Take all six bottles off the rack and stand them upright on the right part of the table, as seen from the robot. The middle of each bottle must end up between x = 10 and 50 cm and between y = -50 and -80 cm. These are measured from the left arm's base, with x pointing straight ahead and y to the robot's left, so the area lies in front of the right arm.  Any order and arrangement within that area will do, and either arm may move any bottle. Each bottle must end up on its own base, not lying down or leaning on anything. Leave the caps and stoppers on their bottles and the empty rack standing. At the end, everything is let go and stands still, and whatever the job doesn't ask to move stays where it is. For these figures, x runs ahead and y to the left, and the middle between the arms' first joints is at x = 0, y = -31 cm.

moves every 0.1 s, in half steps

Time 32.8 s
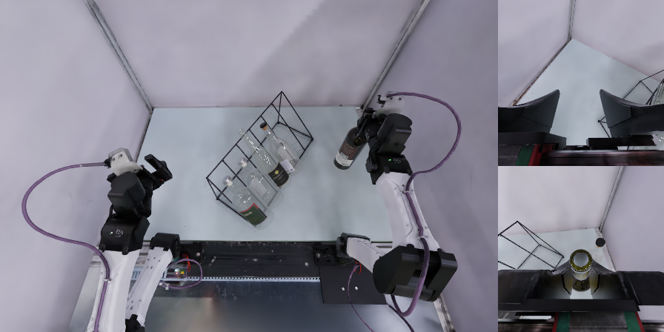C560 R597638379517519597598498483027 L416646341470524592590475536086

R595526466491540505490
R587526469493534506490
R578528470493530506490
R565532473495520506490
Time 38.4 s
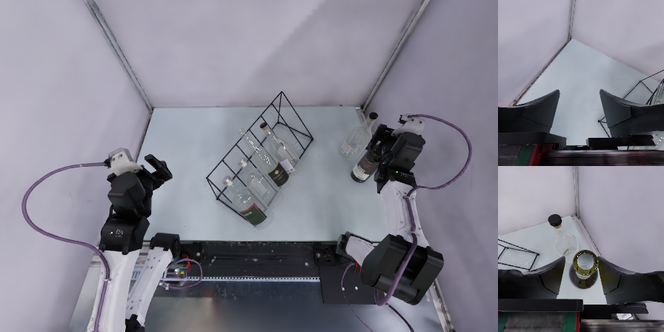C560 R617653369538526589592501461068 L416646341470524592590475536086

R472466441496498500500
R465474433490496502500
R450492446485488504500
R436510462480482506500
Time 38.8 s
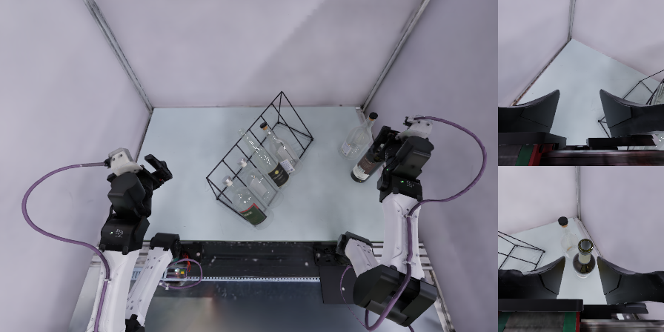C560 R612645361536525590593501463068 L416646341470524592590475536086

R420526488475470506500
R412534504473464505500
R410532514474460504500
R410532518476460500500
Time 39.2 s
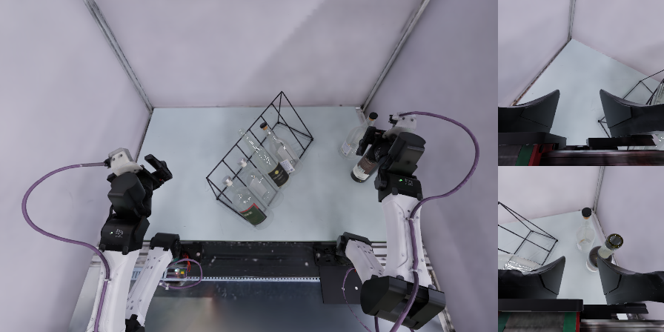C560 R598646363518534592598502480068 L416646341470524592590475536086

R409530520477458498500
R408526519478458499500
R409522520479458497500
R409520520480458495500
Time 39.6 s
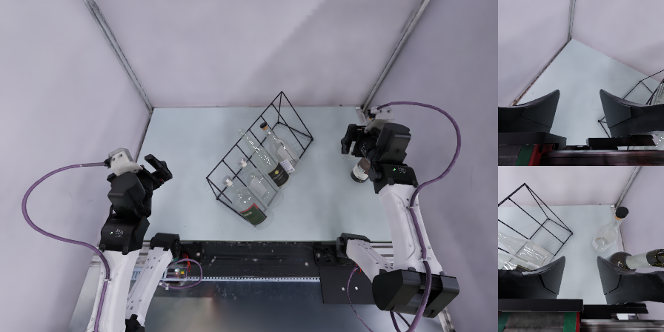C560 R584648367498542591600502501068 L416646341470524592590475536086

R409522520480458495500
R410522518481456493500
R412522519481456493500
R410522518482456492500
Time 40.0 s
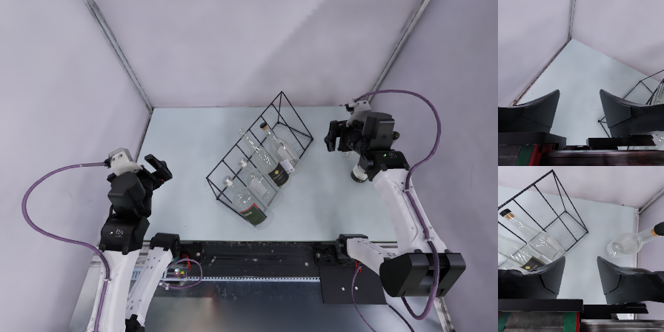C560 R570649372480549585597502522068 L416646341470524592590475536086

R410520518482456492496
R409522516483456490500
R410522514483456490500
R410522514483456490500
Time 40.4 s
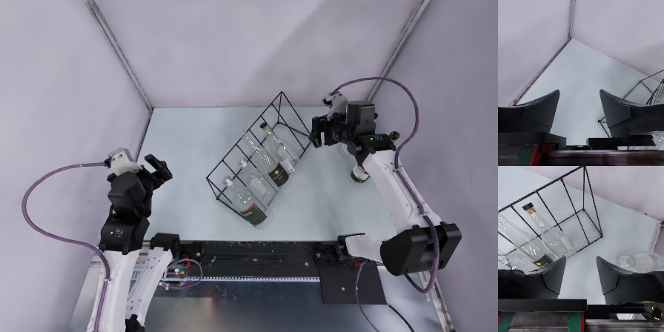C560 R555650377464555575591501543065 L416646341470524592590475536086

R411522512483454488500
R413522513483454488500
R412524510484454486500
R413526508484454486500
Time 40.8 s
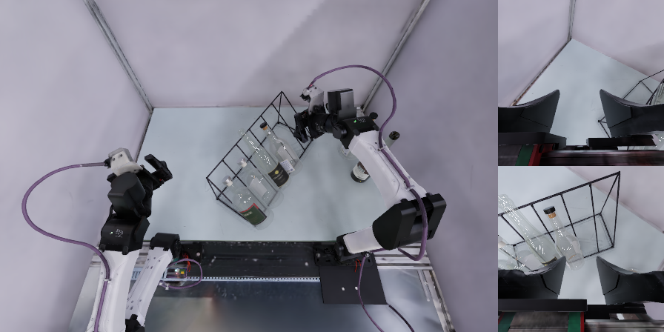C560 R541651382452561563580501561065 L416646341470524592590475536086

R416526506484454486500
R424526503486458487500
R444526498487466490500
R455528493487472490500
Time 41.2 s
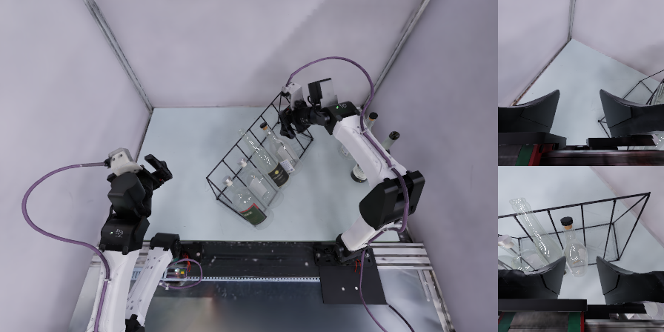C560 R529652386444565551567500574065 L416646341470524592590475536086

R465526490489476491500
R467524491491478491500
R471524491490480493500
R481522489492486494500
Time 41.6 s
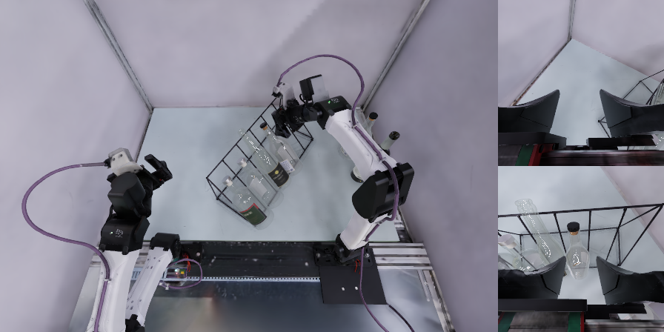C560 R524653387442568545561500579065 L416646341470524592590475536086

R484522491492488494500
R487524490494490495500
R484524493494490495500
R484526493493490497500
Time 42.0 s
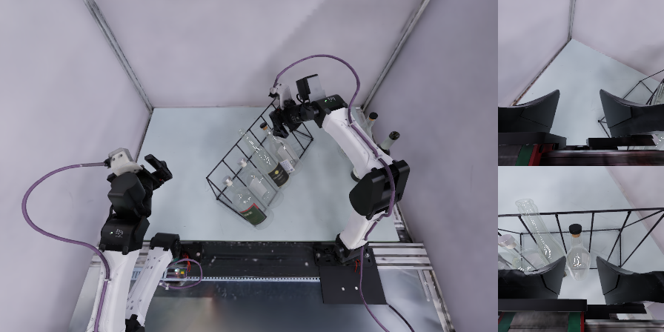C560 R523654387442569543560500580065 L416646341470524592590475536086

R485524495495492498500
R489522495495494498500
R492518494496494498500
R493516492496494498500
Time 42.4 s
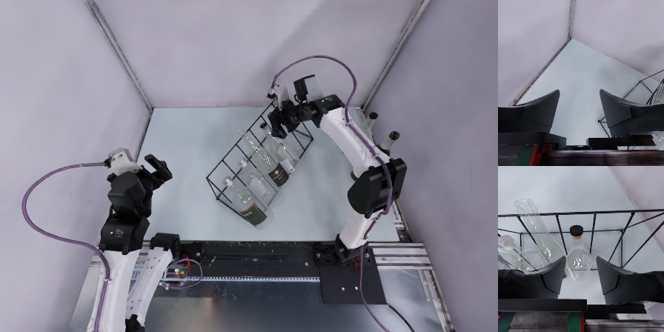C560 R521656387441569542559500581065 L416646341470524592590475536086

R494516493496494498500
R494516493496494498500
R494516493496494498500
R494516493496496498500
R496514494
R498510495
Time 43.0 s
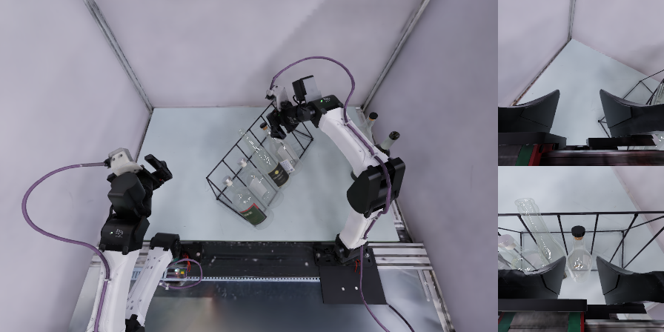C560 R520656387441570541557501582065 L416646341470524592590475536086

R502510496
R503510497
R503508497
R503508497
R503508497
R503506499
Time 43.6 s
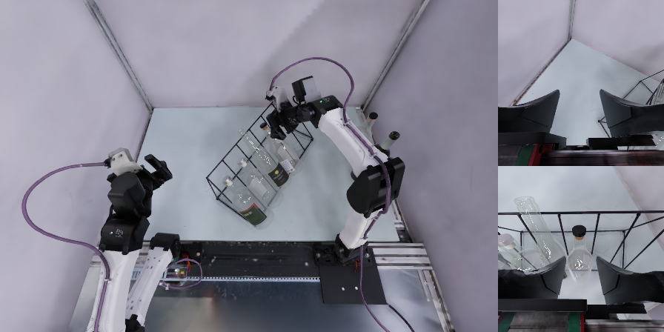C560 R520657387441570540557501582065 L416646341470524592590475536086

hold
hold
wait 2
R492508503500498500492
R483518508500498500492
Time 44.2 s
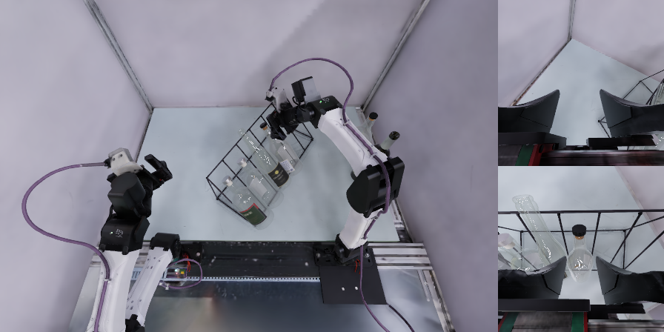C560 R520658387441571539557501582060 L416646341470524592590475536086

R468534516500496500488
R454544523502496501493
R450544528504496502494
R453540531
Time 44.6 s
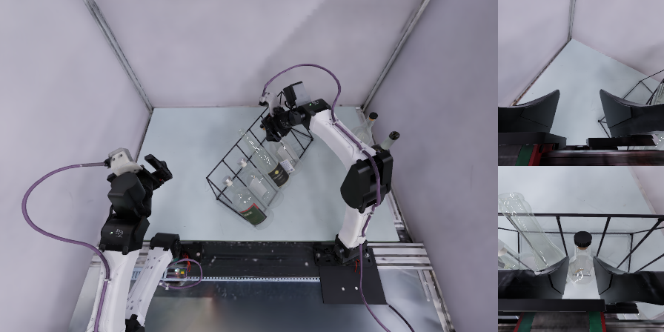C560 R515666388440572535554503584051 L416646341470524592590475536086

R463524532507502503500
R471514529507504503500
R480502524507506503500
R487494518508506502500
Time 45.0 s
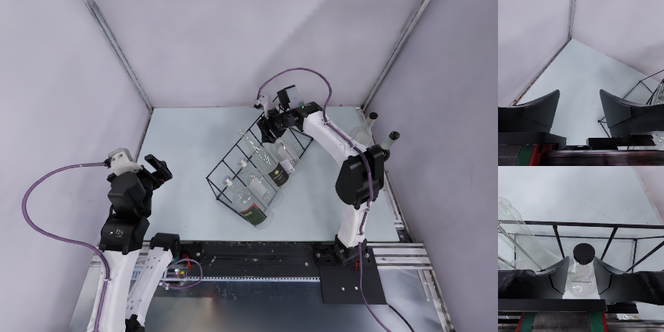C560 R511670390440572535553503585050 L416646341470524592590475536086

R493490516506506501500
R495490515506506501500
R496490514506506501500
R496488514506506501490
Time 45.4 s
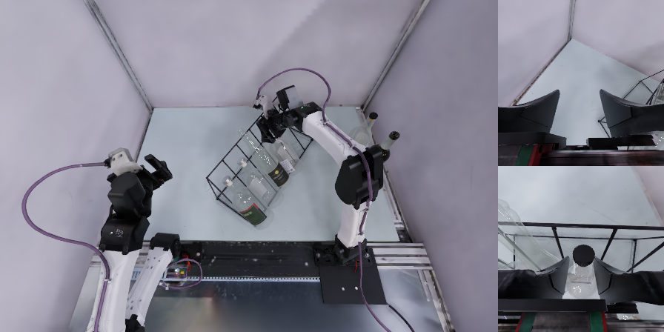C560 R511670391440572535553503585050 L416646341470524592590475536086

R497488512505506502490
R496490509504504502493
R497490507
R498492504
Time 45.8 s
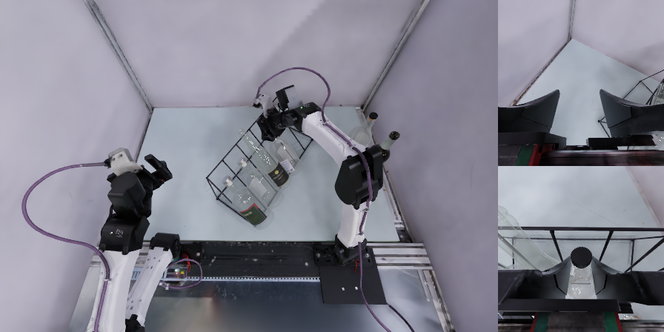C560 R511670392441571538555502584041 L416646341470524592590475536086

R499494502
R499492502502500501460
R499494502502500501460
R499494502502500501467
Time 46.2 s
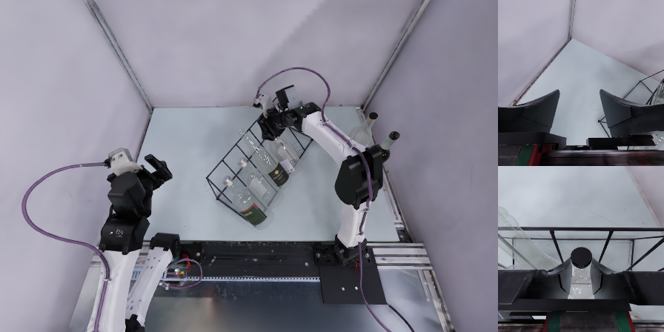C560 R511670392441571538555502583033 L416646341470524592590475536086

R499494502502500501467
R499494502502500501467
R499494502
R499494502
R499486502503500503490
R499478502505500504490
R499458502508500510490
R499436502512500517490
R506410496518500524490
R512386492523500532490
R526366481529498542490
R536352470535498549490
R542350460538494552490
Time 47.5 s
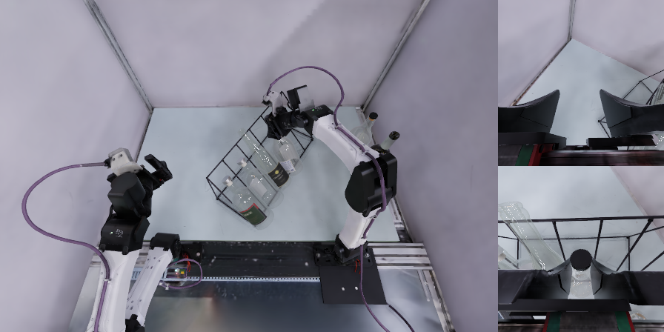C560 R517663389436563543558503581033 L416646341470524592590475536086

R541356457541492554490
R544366456543490555490
R541378457543490550490
R525392465538488542490
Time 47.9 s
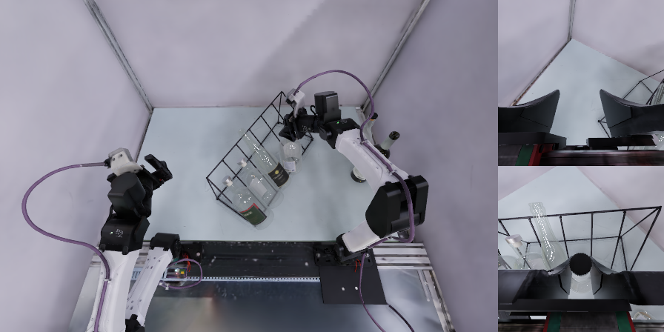C560 R527654384428546551560506580033 L416646341470524592590475536086

R517396468536486536490
R512400470536486532490
R517406468535486529490
R515410467531488528490
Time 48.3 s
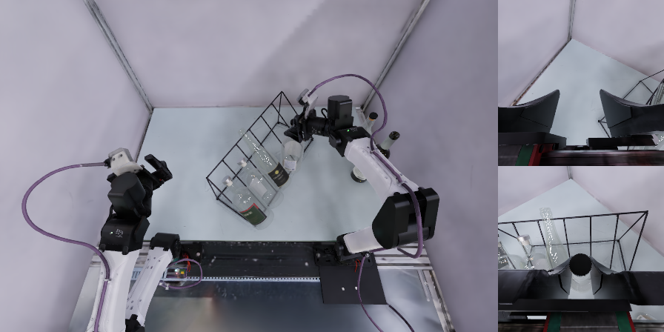C560 R531650381424536554559507580033 L416646341470524592590475536086

R516406465530488525490
R516404465529488522490
R512408468529488518490
R507414470526488514490
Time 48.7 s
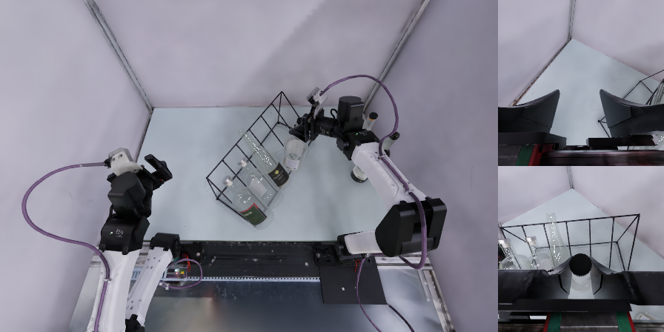C560 R534645379422530555559508580033 L416646341470524592590475536086

R502428477525488512490
R500436480524488509490
R499440482524490509490
R499442484523490508490
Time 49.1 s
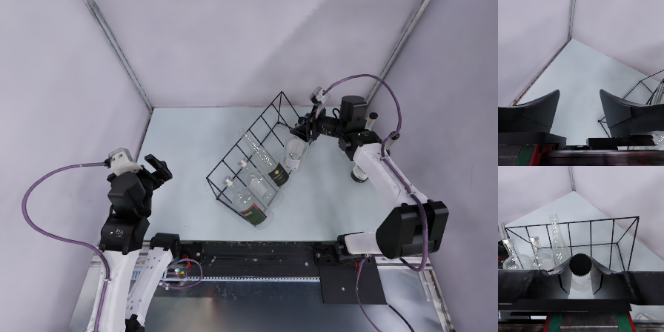C560 R534644378421529554558508581033 L416646341470524592590475536086

R499442484523490508490
R499442484523490508490
R498444486523492508490
R495454491522494506490
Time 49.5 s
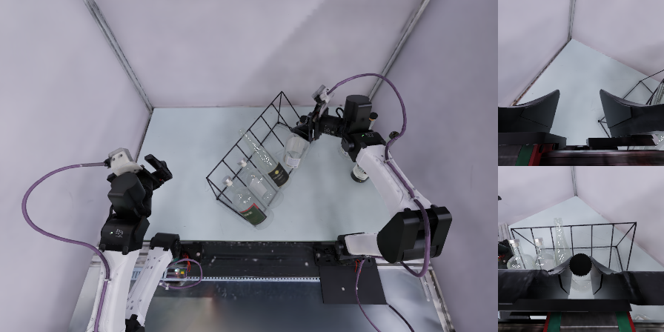C560 R535639376419524553556505583033 L416646341470524592590475536086

R496472498514496504490
R498492505506498501490
R500508509
R502512510
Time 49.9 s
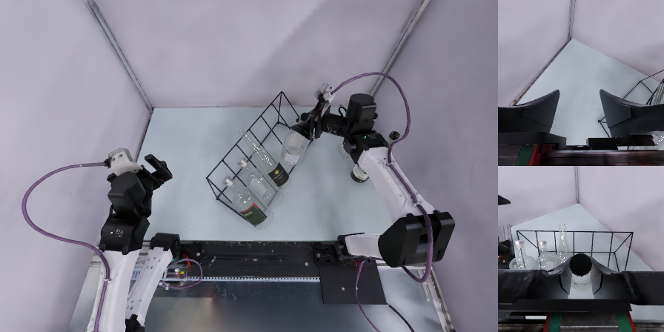C560 R534635375417519552553501585033 L416646341470524592590475536086

R502514510
R510514507496506498490
R518514504496510498490
R537514497497520497490
R554508487495528496490
R574498477498536495490
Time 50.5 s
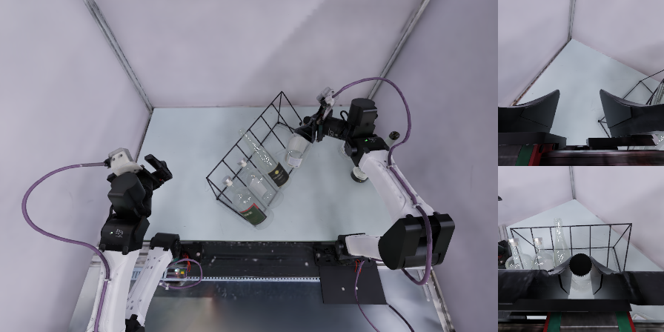C560 R538639375421522557559503581033 L416646341470524592590475536086

R587486467499542493490
R593490461497546492490
R593502461493548492490
R592518463487548494490
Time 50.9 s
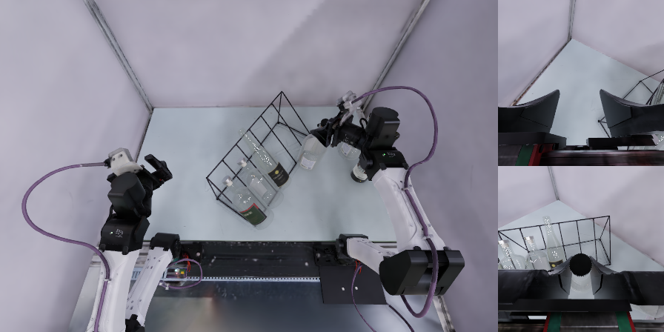C560 R552635369434521572574499567033 L416646341470524592590475536086

R592528467485550495490
R593532470486554498490
R591532469487556499490
R591530469489558499490
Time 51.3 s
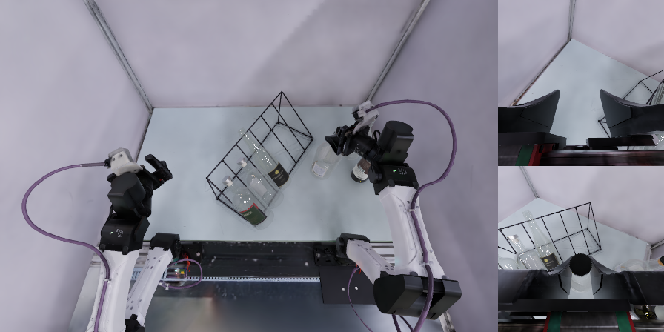C560 R564638364453525585588500548033 L416646341470524592590475536086

R592526472492560498490
R594526473494562499490
R596526473494562499490
R598526472494562499490
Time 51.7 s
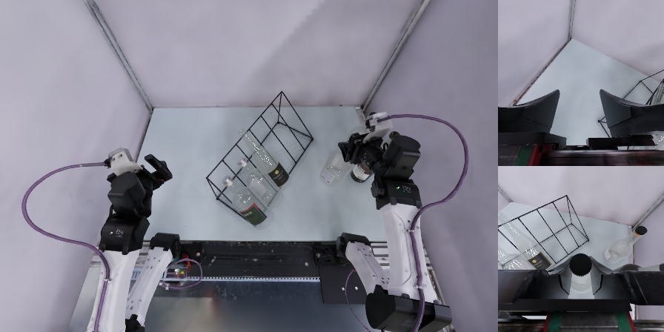C560 R576641359476526594597501524033 L416646341470524592590475536086

R600524473494564499490
R600524473496564500490
R601522471496564500490
R602522470496564500490
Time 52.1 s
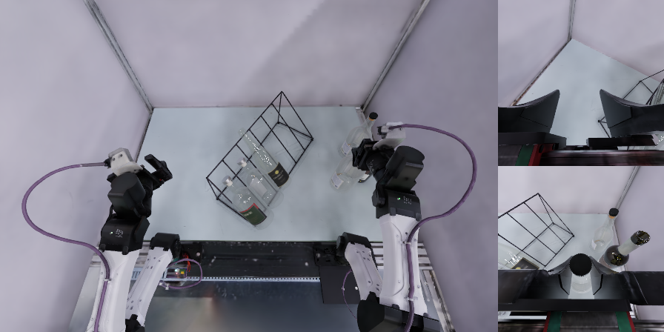C560 R588644354501527596600501499033 L416646341470524592590475536086

R605520467496564500490
R605518467496566498490
R604518464496566498490
R600518464496562498490
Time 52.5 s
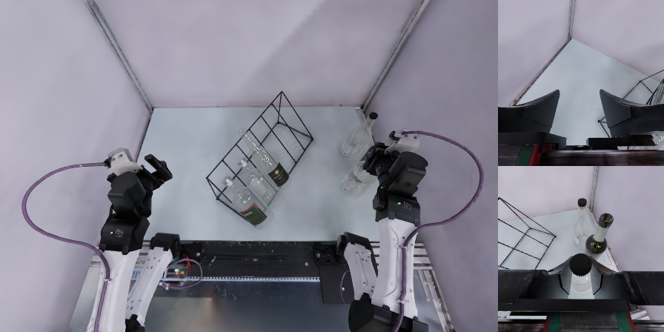C560 R601647350527529592596501472033 L416646341470524592590475536086

R599518462498560499490
R591518465499550497490
R584516466500544496490
R569512474502530495490
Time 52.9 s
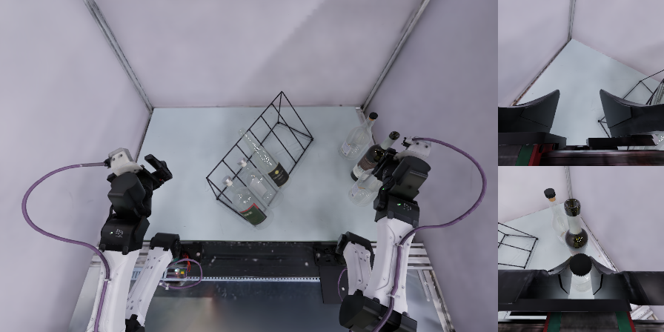C560 R612653345544533583588501453033 L416646341470524592590475536086

R557508482504520495490
R543508489507512494490
R528508495508506493490
R514508502506502492490
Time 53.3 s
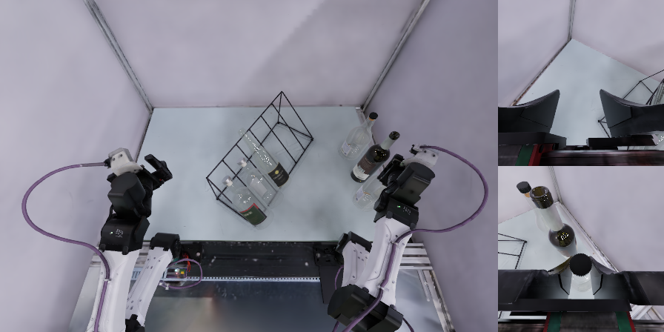C560 R618659341551534579584502446033 L416646341470524592590475536086

R508506506506500492490
R508498506507500490490
R511494505505502489490
R511500501502504492490
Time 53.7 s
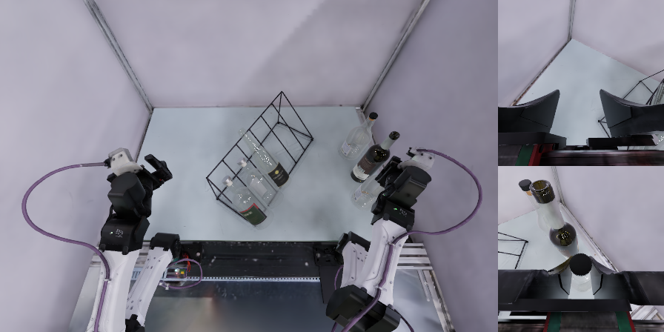C560 R617660342550532581585503447033 L416646341470524592590475536086

R512506499501504494490
R512512499499504493490
R512514499498504495490
R510518498495504496490
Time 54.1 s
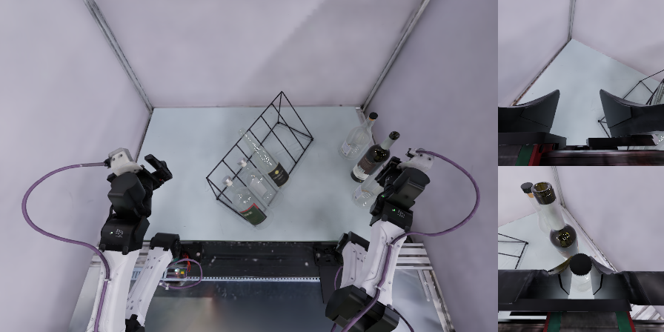C560 R618660343550528582585502447033 L416646341470524592590475536086

R511518496495504498490
R509518495493504497490
R509518495492504498490
R507518494492504498490
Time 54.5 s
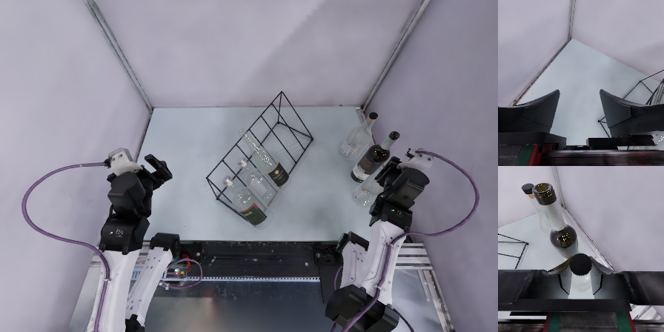C560 R618660343550527582585502448033 L416646341470524592590475536086

R510518493492506498490
R510518493492504498490
R510518493492506498490
R507516494492504498490
R505516494493504501490
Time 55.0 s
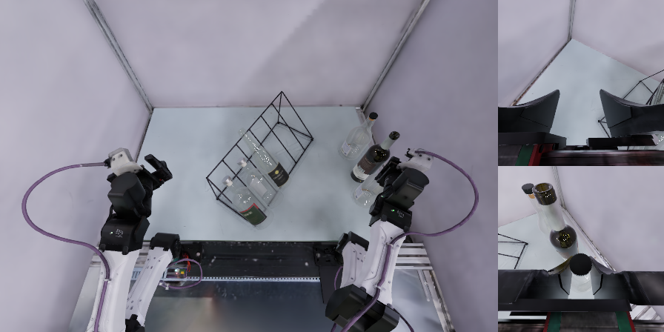C560 R618660343550527582585502448033 L416646341470524592590475536086

R506512492494504499490
R505512494496504500490
R502512495496504500490
R502512495495502502490
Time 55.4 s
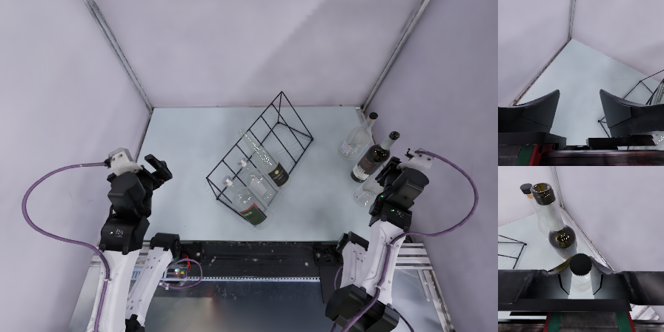C560 R619660343551527582585501447033 L416646341470524592590475536086

R502512495495502502490
R500512496
R497510497
R497508497
R497510497
R497510497
R498510495
R500508496
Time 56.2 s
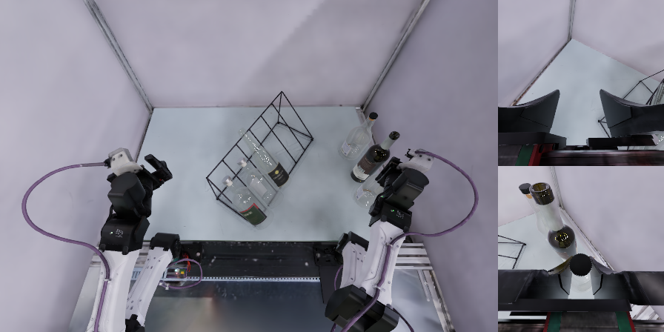C560 R619660343551527582585501447033 L416646341470524592590475536086

R499508497
R498508499
R498508499
R499506497
R499506497497500501519
R498504499497500501519
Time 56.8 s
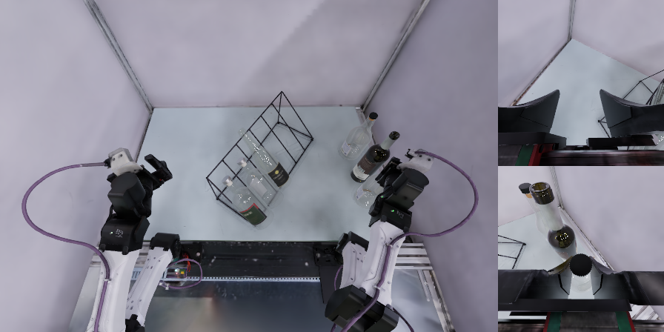C560 R619660342552528581584500446041 L416646341470524592590475536086

R498504499497500501536
R497496503503498503520
R497490507505498502513
R496488509507498503500
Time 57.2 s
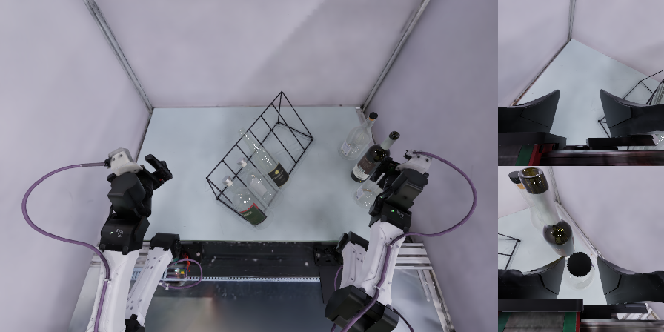C560 R619662341553531579584497446068 L416646341470524592590475536086

R495488511507498503500
R496486509507498503500
R492484503507498503500
R489482495505498502500
R480474477504498502500
R470470460500498504500
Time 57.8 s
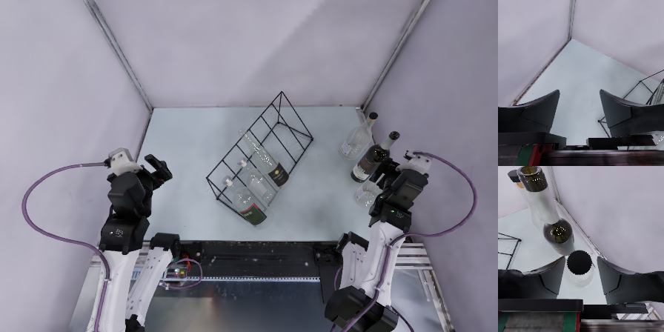C560 R618662340552532579584498445068 L416646341470524592590475536086

R455468449495496506500
R445468442494496508500
R435482455489488510500
R426502470483482512500
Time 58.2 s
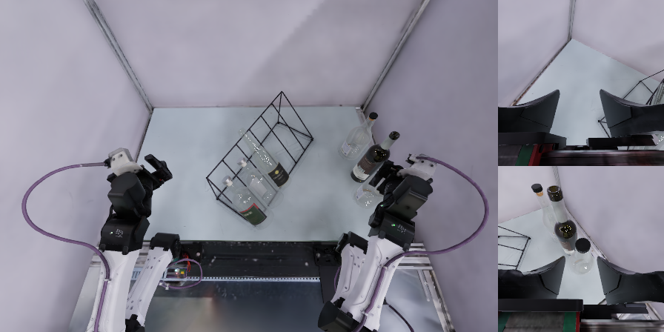C560 R612654333551529581585499447068 L416646341470524592590475536086

R413512493481472513500
R409512507482470510500
R412504515486470507500
R421502519487472505500
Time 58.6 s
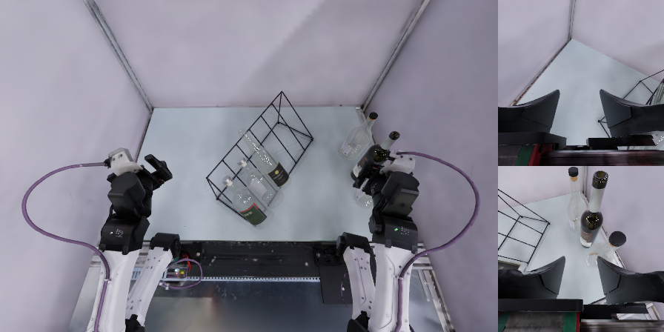C560 R595654336529537588595500469068 L416646341470524592590475536086

R428502522485476504500
R430500523486476502500
R425496525488474503500
R425494525488472501500
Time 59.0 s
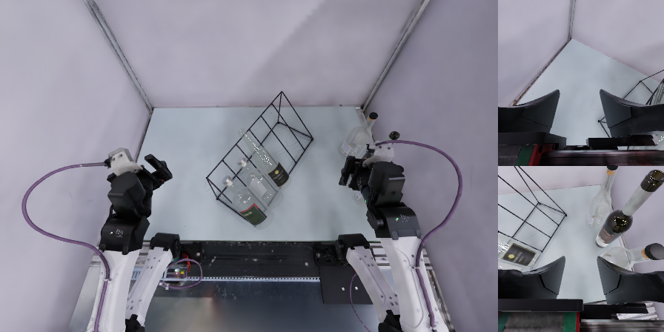C560 R582655341511544589599500487068 L416646341470524592590475536086

R424492527490472502500
R423492529491472500500
R420490530491470500500
R418486531493468501500
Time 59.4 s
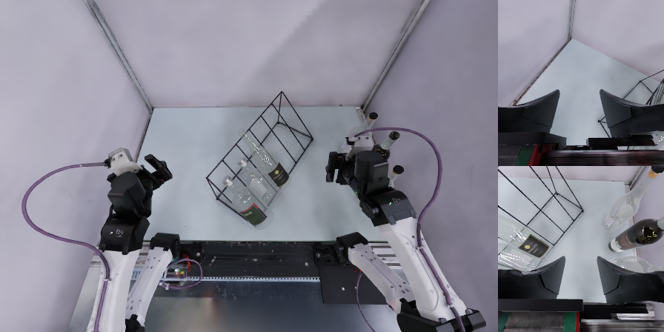C560 R569656345497551586600499505068 L416646341470524592590475536086

R416480534496466500500
R410478534497464503500
R405476535497460501500
R403476535497458501500
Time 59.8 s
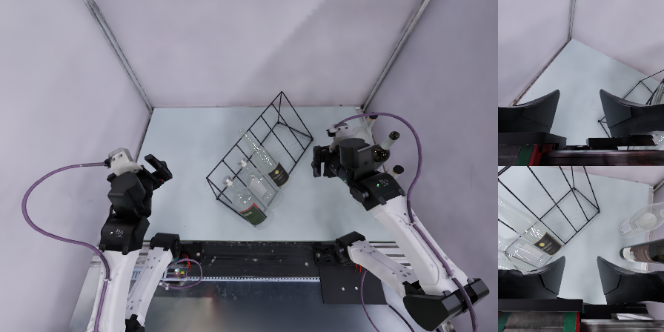C560 R557656351483557580598500521068 L416646341470524592590475536086

R401474534500456500496
R401476534500456500500
R400476531500454500500
R400470531500454500500
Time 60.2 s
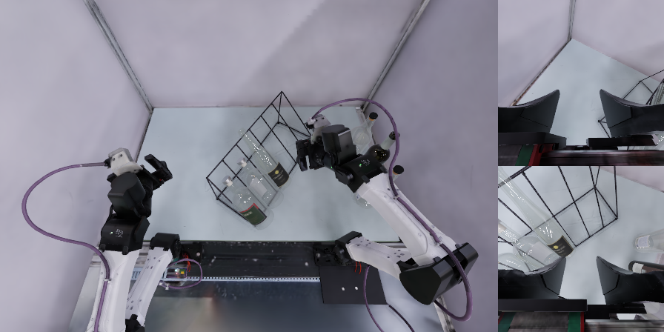C560 R544656357470562572592501538065 L416646341470524592590475536086

R398472530501454498500
R399476529499452497500
R398478526499452497500
R401480525497452497500
